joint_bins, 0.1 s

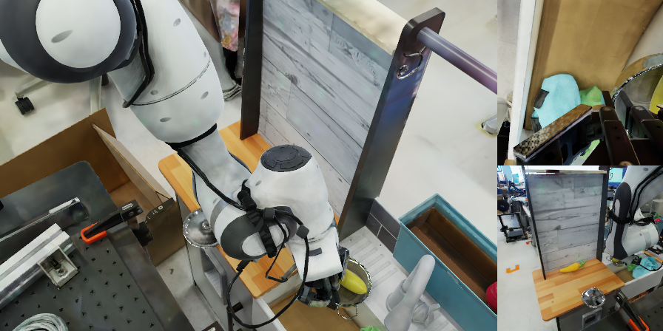R joints 21 65 -25 -109 20 176 60, 583 -133 30, 12 -33 -94, 94 35 0, 8. Camera 260 -361 884, 33 52 -78, 84 -54 0

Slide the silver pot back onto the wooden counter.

142 128 126 126 132 124 136 0
